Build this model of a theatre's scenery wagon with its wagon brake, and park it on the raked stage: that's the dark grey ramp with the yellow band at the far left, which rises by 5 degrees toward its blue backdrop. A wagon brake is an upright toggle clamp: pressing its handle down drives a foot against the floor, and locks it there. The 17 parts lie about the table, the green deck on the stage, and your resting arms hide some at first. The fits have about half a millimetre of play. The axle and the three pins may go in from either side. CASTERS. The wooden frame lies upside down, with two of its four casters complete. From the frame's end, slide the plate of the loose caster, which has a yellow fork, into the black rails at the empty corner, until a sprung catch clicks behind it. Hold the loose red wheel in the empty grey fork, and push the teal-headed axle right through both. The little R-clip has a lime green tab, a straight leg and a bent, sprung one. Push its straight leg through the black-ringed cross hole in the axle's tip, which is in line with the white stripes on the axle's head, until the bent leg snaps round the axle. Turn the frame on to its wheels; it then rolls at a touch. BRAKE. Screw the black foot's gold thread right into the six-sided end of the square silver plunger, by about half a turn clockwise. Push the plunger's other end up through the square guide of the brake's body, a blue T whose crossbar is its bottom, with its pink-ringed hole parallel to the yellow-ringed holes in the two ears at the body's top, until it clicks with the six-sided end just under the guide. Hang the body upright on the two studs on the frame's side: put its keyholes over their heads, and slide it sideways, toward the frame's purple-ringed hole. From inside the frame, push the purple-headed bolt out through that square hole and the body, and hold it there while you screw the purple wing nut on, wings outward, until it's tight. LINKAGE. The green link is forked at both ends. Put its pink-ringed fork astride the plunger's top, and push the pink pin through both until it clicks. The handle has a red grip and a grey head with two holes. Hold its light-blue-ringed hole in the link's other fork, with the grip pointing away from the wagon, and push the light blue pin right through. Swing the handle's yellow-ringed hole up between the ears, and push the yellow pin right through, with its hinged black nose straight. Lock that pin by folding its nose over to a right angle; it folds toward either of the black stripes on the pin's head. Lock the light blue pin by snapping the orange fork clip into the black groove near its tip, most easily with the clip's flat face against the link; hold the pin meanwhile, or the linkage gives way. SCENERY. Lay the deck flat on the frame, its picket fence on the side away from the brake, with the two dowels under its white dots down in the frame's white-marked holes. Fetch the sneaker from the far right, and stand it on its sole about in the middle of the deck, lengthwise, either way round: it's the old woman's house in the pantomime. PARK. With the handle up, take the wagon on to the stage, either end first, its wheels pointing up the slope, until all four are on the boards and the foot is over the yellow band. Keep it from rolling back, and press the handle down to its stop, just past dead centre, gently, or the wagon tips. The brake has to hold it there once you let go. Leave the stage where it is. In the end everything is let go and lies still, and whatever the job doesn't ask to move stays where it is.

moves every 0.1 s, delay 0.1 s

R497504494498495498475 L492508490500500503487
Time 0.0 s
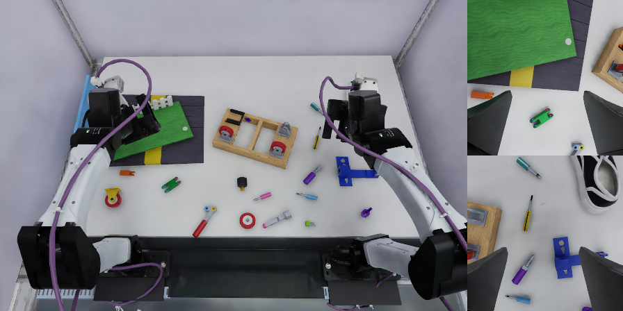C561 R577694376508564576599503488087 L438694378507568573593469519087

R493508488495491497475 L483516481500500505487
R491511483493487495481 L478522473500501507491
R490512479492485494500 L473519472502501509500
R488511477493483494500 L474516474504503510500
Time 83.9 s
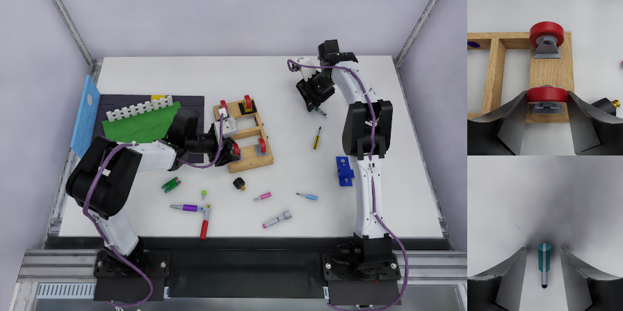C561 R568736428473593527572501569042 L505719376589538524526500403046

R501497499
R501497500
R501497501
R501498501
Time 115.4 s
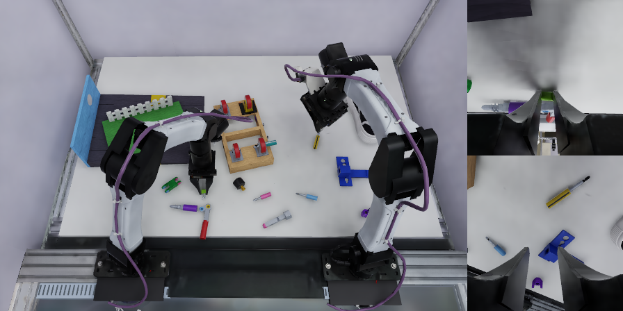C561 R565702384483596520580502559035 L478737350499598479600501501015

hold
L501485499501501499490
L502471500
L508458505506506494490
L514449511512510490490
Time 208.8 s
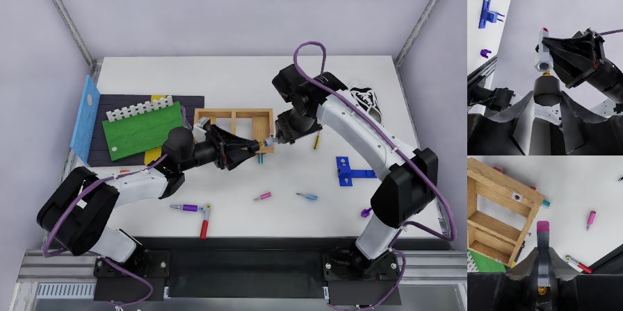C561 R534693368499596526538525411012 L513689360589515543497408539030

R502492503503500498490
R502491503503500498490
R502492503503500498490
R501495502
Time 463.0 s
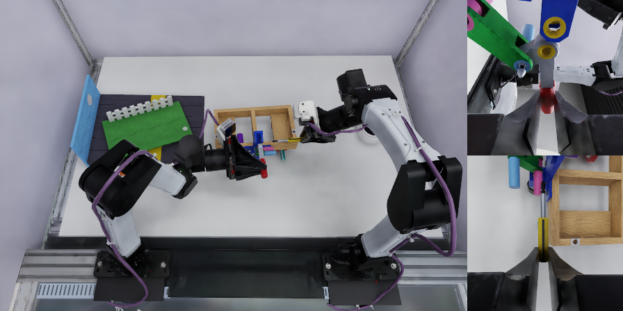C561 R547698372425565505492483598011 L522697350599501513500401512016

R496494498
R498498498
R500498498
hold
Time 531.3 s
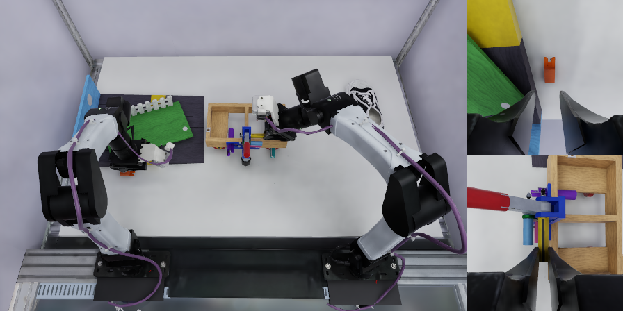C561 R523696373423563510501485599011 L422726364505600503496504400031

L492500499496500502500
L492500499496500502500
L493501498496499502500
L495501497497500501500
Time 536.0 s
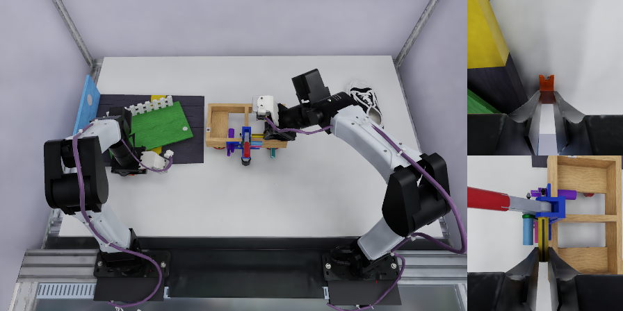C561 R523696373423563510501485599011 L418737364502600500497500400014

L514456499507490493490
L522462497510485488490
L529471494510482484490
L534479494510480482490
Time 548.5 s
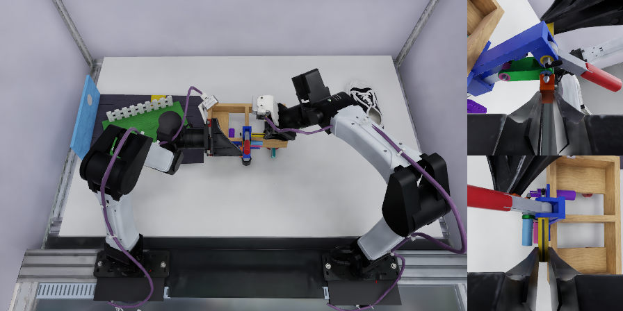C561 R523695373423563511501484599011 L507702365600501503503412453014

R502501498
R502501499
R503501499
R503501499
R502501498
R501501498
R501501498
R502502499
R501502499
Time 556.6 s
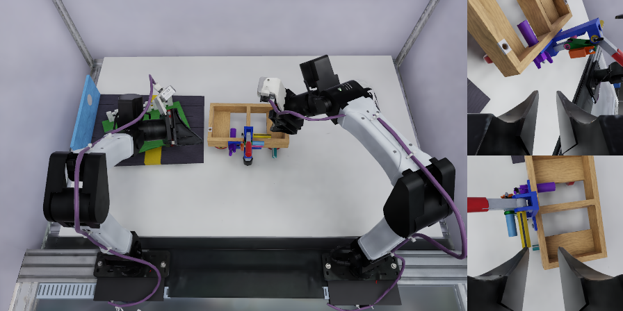C561 R527687377429567522519488597036 L475704377589531533544422455023

R493494521492534500500 L460504525504479520495
R494495523492534500500 L459503525504479520495
R495498522493535500500 L459502526505478520500
R494498522493535500500 L458501527505478520500
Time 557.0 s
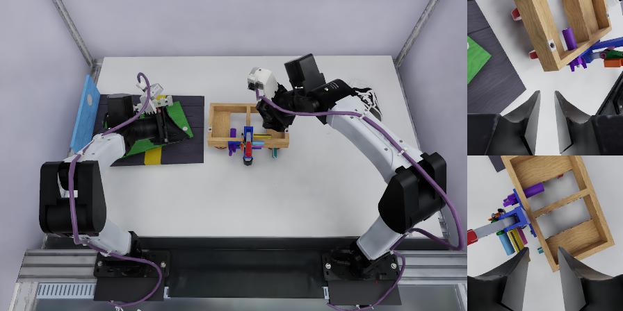C561 R523688381440572536547496588036 L463708383571547552568436465018

R494500522494535500500 L457500528506478520500
R494501522494535500500 L456499528506478520500
R496504521494535500500 L455498529506478520500
R497506519493535499500 L455496530507477520500
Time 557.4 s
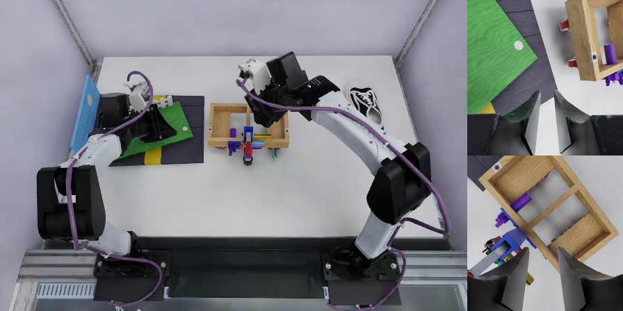C561 R520690386451575545567500574036 L453710388552556564583449477018

R498510517493535499500 L454495530507477520500
R498512516493535499500 L453494531508477521500
R499515515493535498500 L453492533509477521500
R500516515493535498500 L453490535510477521500
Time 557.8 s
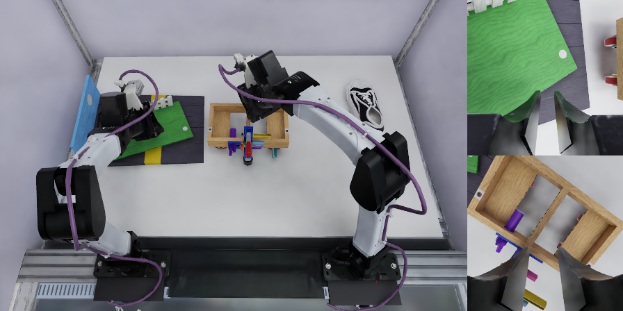C561 R516694390466579551585503552036 L442713392527563573594466494018

R501517515493535498500 L454491536510477521500
R502519513493535498500 L454494536510477521500
R503519511493533497500 L456494534510478520500
R504517509494530497500 L462492532510481518500
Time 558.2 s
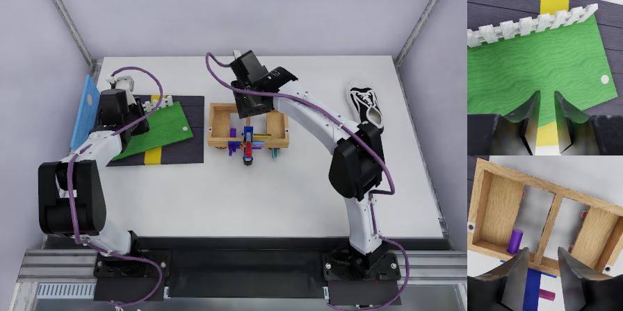C561 R511702396484584552597504523036 L428715399496563578598488515018

R505513506495526497500 L468488530510483515500
R508507502496520497500 L478485526509488511500
R510501500498514497500 L482484523509490509500
R511497498499509497500 L485486521508492508500
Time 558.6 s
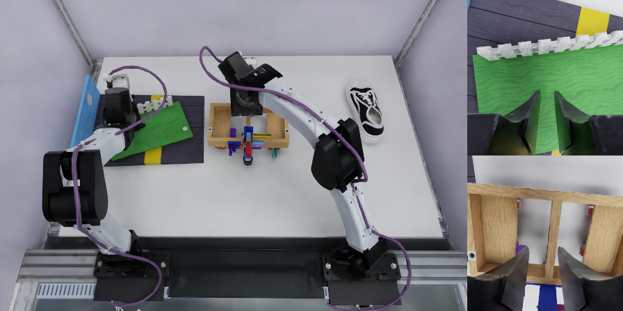C561 R510706398493586550600504506036 L421716402480559578596498526018

R510495498500506497500 L486488520507492507500
R509495499501505497500 L488489520506493506500
R508495500501504497500 L489488519506493506500
R507496501501503498500 L490488518507494506500
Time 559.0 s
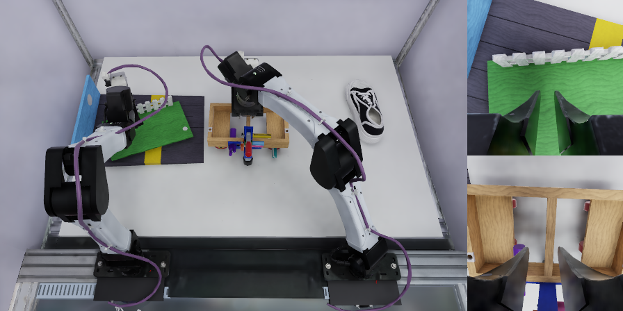C561 R511706397497587550600503502036 L417716404470556577594504533018

R505496500 L490489518507494506500
R503498500 L492490517506495505500
R502498500 L494490515506496503500
L497488514505497502500
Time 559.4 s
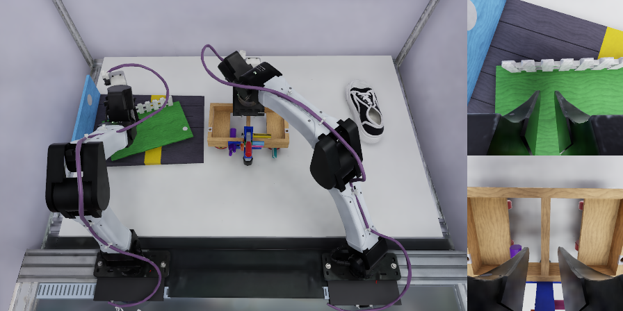C561 R512706397499587550600501500036 L414716405465554577593508537018

L499487513506498501500
L499488513505499501500
L500489512505499501500
L500491511504499501500
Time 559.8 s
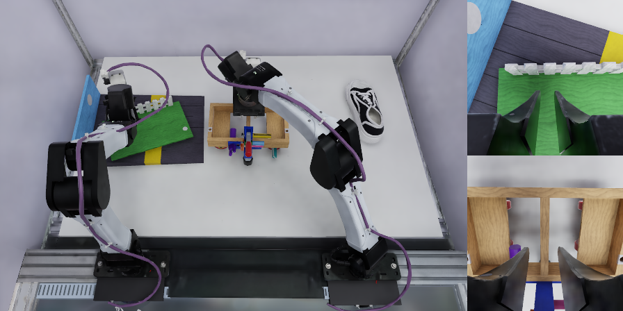C561 R512706397499587550600501500036 L414714407463552577592508538018

L500494507503499500500
L500498503
hold
hold
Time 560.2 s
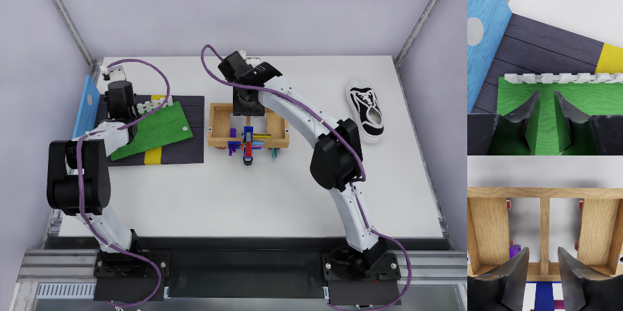C561 R512706397499587550600501500036 L414713409463549579592508539018

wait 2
R499508501 L499504502
R500516501501501501500 L498506504
R500522502 L497507505
R501520500 L497504504
R499513502 L498501505
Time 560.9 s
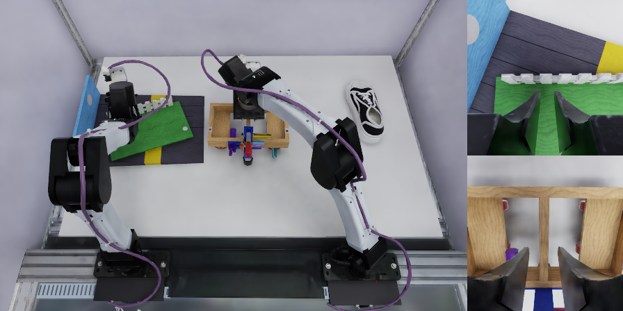C561 R513711397500587549600500500036 L414716410463551578592509539018

R497508503502501502500 L498500506
R498509502 L497501506
R499509501 L497502505
R500512500 L497502505
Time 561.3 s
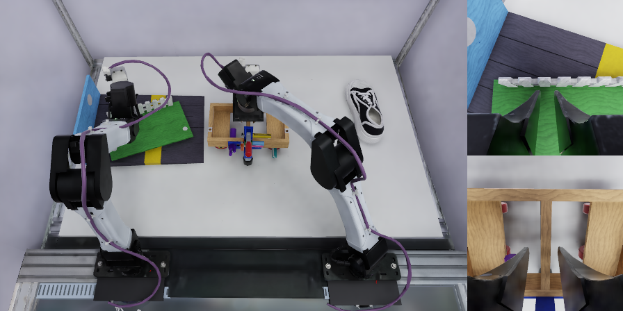C561 R512713398499587550600501500036 L414716411463550578592508539018

R501511499 L497500504
R501510499 L497499503
R500510499 L497499502
R501509499501501501464 L497499501
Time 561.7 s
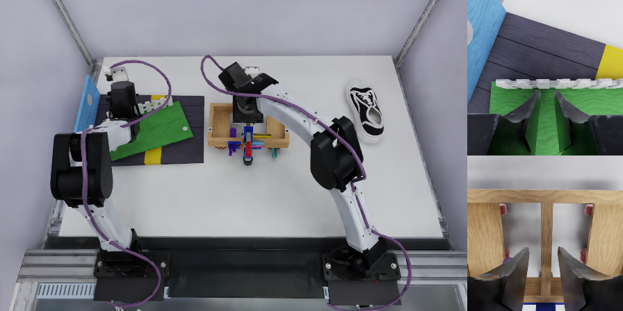C561 R512715398499587550600501500036 L414717412463550578592508539018

R501507499501501500464 L497499501
R501503499501501501476 L497499501
R500502499500500501489
R501502499500500501489
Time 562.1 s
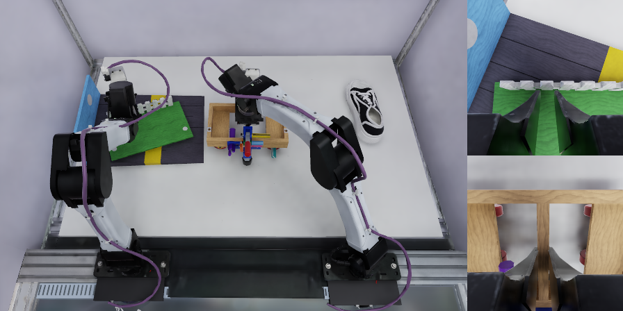C561 R512717398499586550600501499012 L412716412462550578591508540018

R500502499500500501489
R500502499
R499502499
R499502499
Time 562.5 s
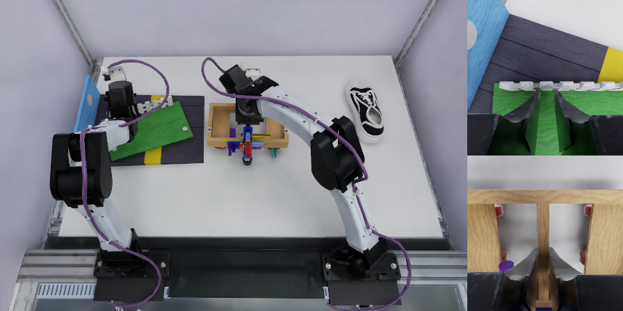C561 R512717398499586551600502499012 L412716412463550578592507539018

R499502499
R499502499
R499502499
R499502499
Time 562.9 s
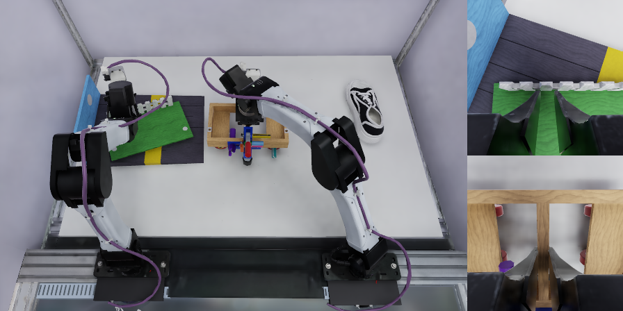C561 R512717398499586551600502499012 L412716412463550578592507539018

R499502499
R499502499
R499502499
R499502499
R499502499
R499502499
R499502499
R500502499
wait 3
R500499500
R500496500 L500500501
R499493501501500500490
R499490501 L499500501
R499487502 L498501501500500501500
R499483503501500501490 L498502501
R501480511502499501490 L498502500
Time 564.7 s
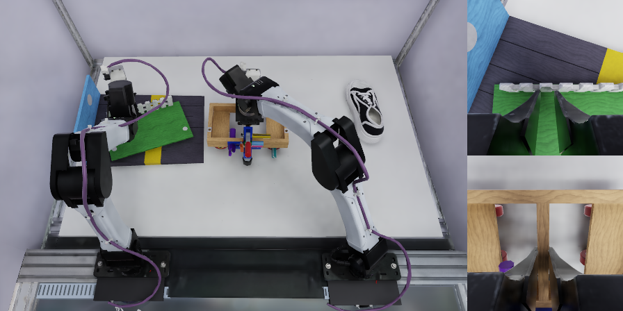C561 R512717398499586551600502499012 L412716412463549579592508539018

R502478519502497501490 L498501500
R503478528502496501490
R505477534503495502490
R506477534505496502490
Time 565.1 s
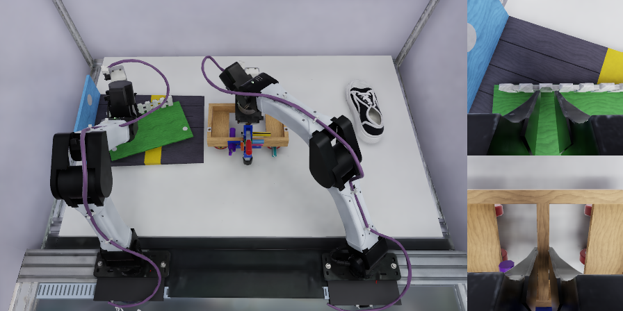C561 R512717399498588548600502501012 L412716413463549579592508539018

R506481529505496501490
R504484523505497501490
R500484519505497501490
R499487517506498501490
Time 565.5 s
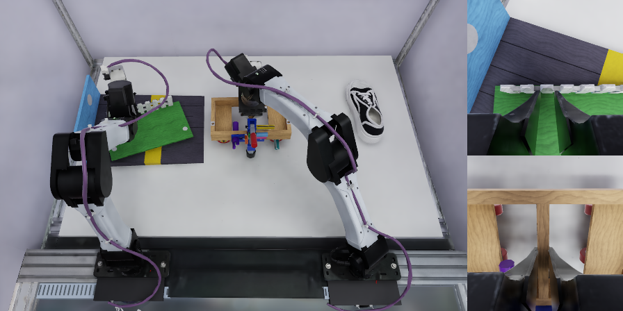C561 R514717404497588547600502504012 L412716413462549579592508539018

R499490516505499501490
R500492515505499501490
R500494515505499501490
R500496515505499501490
R500498515505499501490
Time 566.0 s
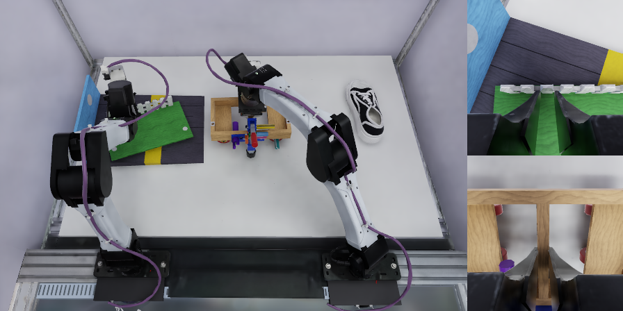C561 R514717405496588547600502505012 L412716413462549579592508539018

R501499514505500501490
R501499514505500501490
R501499514504500501490
R501499514504500501490
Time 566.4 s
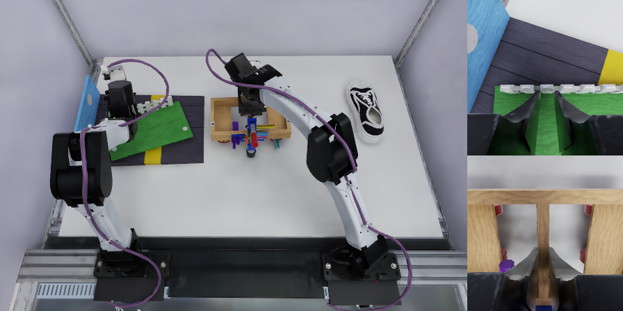C561 R514717405496588547600502505012 L412716413462549579592508539018

R501499514504500501490
R501499514504500501490
R501499514504500501490
R500499513504501501490
R500499512504501501490
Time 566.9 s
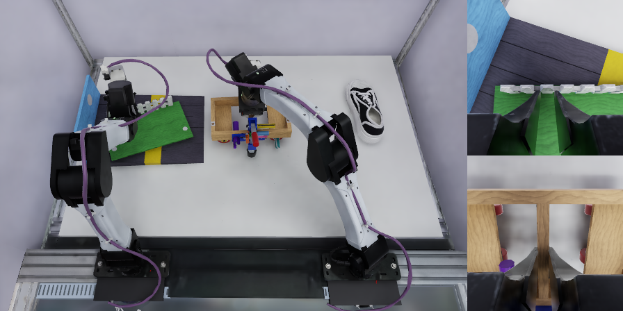C561 R514717406495588547600502506012 L412716413462549579592508539018

R498499510504501501490
R498499509504501500490
R498499507
R499499504
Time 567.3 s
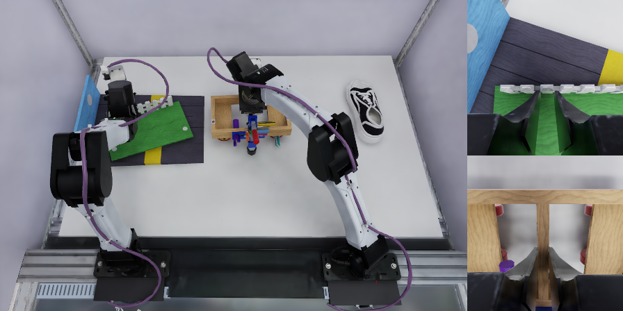C561 R514717407495587549600502506012 L412716413462549579592508539018

R500499502
hold
hold
hold
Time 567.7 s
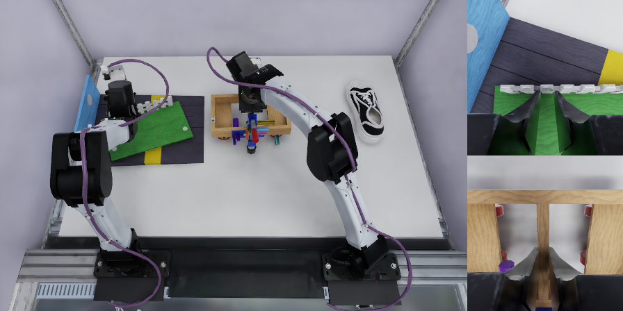C561 R514717408495586550600502506012 L412716413462549579592508539018

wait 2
R500499499 L500501500500500500504
R499499500500500500490
R499499500500500500523
R499499498500500500523
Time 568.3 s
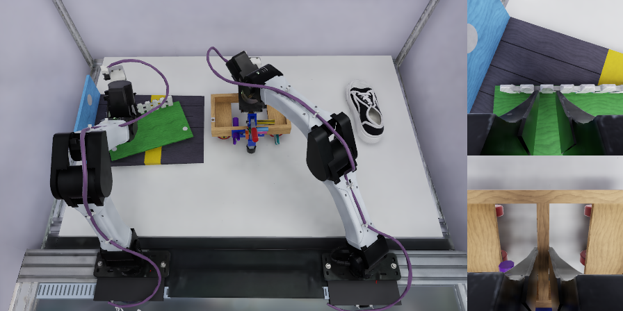C561 R514717409495586551600502506012 L412716413462549579592508539021

R500499497500500500521 L499500500
R504499492497499499500
R506491489496499498500
R506482488496499497500
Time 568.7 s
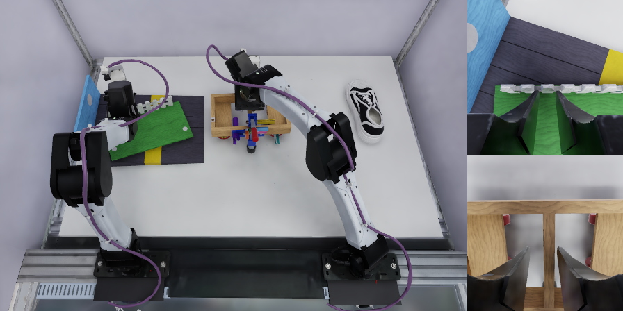C561 R512716411493584554600505505034 L412716413462549579592508539021

R512469489496499497500
R516458491497499498500
R517472489496499497500
R532487486495498495532
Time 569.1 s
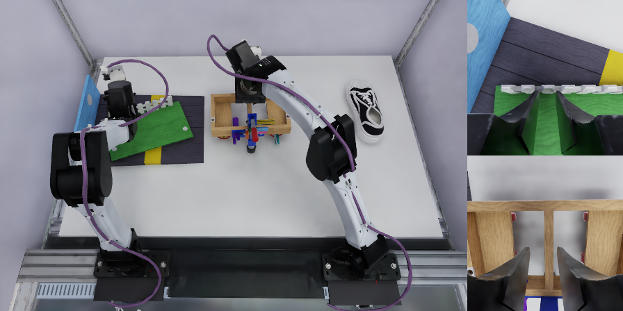C561 R513706412492583556600506505034 L412716413462549579592508539021

R543497484495497494532
R551495483496495494523
R552485489501495496518
R547479494505493499517
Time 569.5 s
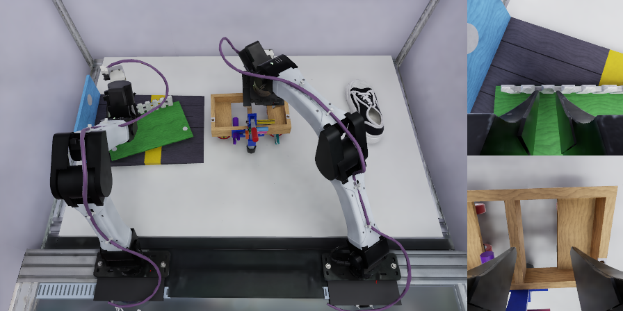C561 R525709409499586550600499503068 L412716413462549579592508539021

R544483493506492499513
R531489493505492499500
R531493494504492498500
R533494495504492498500
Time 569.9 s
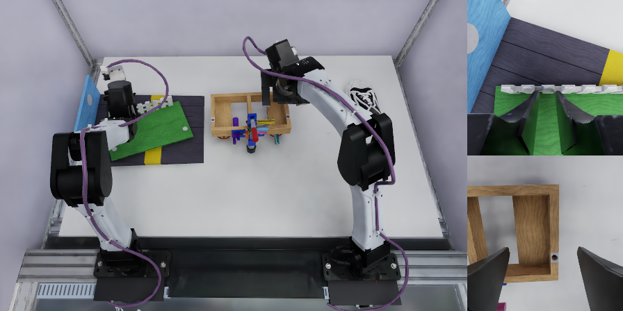C561 R540706408500584554600497504082 L412716413462549579592508539021

R540496492503492498500
R534493493503493499500
R534491494504493499500
R533492494504491499500
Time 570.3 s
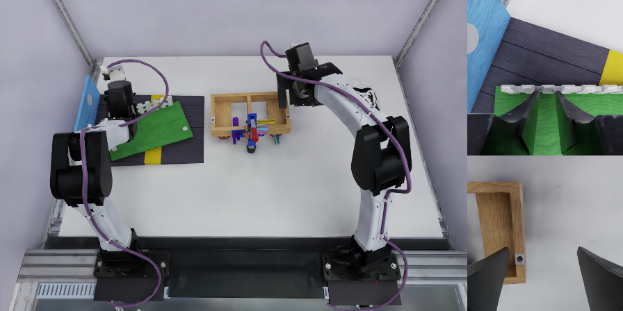C561 R552707408502583556600494505082 L412716413462549579592508539021

R537496490504491498500
R532496491503492498500
R532495493504492498500
R531494494504491498500
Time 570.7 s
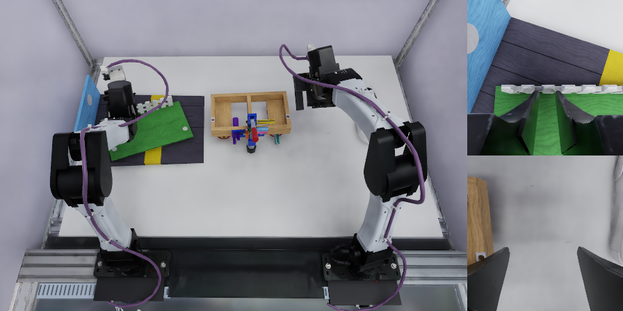C561 R564707408502581559599492507082 L412716413462549579592508539021

R537497491504491498500
R532497491503492498500
R532496492503492498500
R530496493504491498500
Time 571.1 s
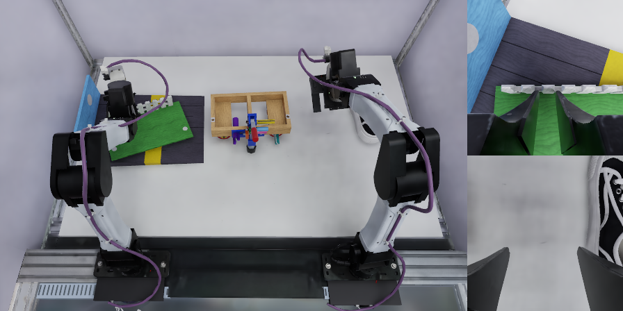C561 R577708407504579561599489508082 L412716413462549579592508539021

R535498492504490498500
R530498491503491498500
R530497493503491498500
R528496494504490498500
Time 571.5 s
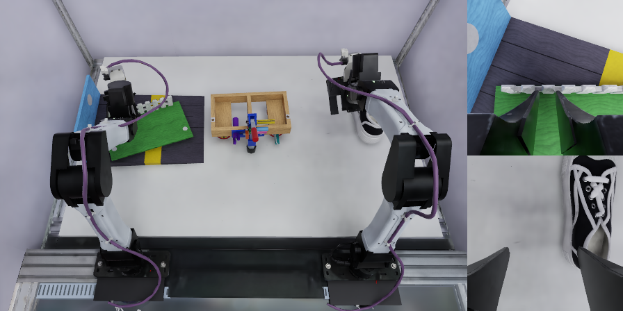C561 R589708407505578563599486510082 L412716413462549579592508539021

R531498492504490498500
R528498491503491498500
R524497492503491498500
R516497494503491498500
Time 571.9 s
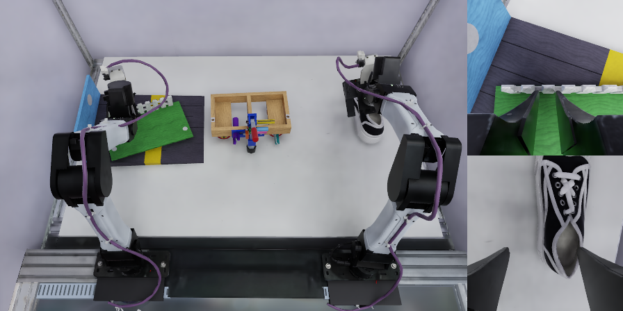C561 R602709406506576565598483511082 L412716413462549579592508539021

R512497494503491499500
R511498493503492499500
R508497493503492500500
R505497494502492500500
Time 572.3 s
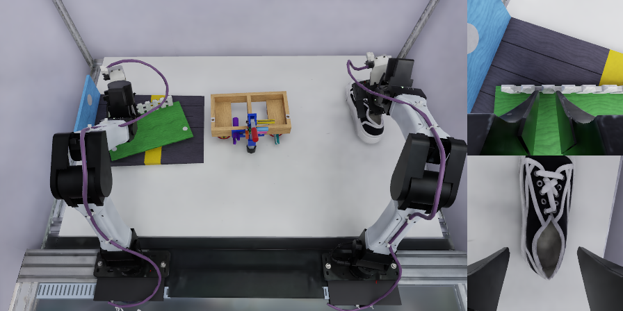C561 R608709406506575566597481513082 L412716413462549579592508539021

R503497494502493500500
R501497494502493500500
R501497495502494500500
R501498494502494501500
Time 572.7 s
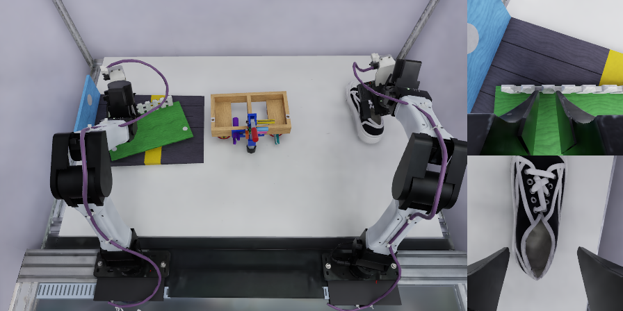C561 R612709406505574567597480515082 L412716413462549579592508539021

R500499493501494501500
R497499493501494501500
R494499493500494501500
R492499494500494501500
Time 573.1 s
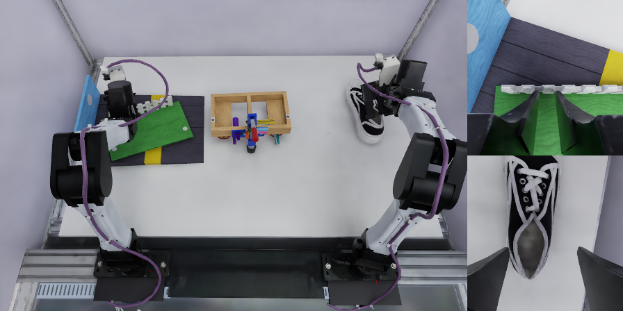C561 R614709406505573568597479515082 L412716413462549579592508539021

R492500494500495501500
R492500494500495502500
R493499494500496502500
R494497496501497501500
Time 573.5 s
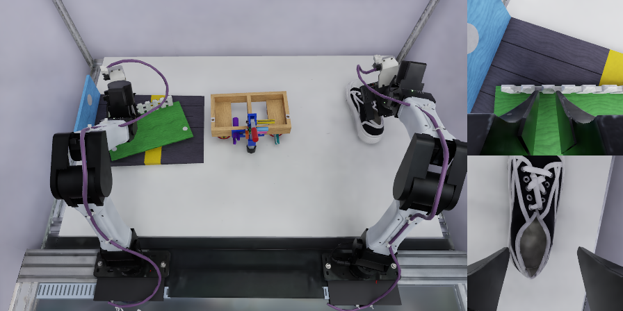C561 R613709405503573568596480517082 L412716413462549579592508539021

R497497498
R499500498
R500502500
R501503500
